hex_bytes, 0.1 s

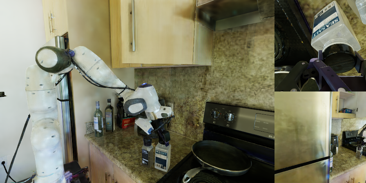R 146 387 707, 31 94 13, -39 0 92, 54. Camera 546, 0 14 99, 100 1 0

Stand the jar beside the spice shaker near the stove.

805801815800800800D5D
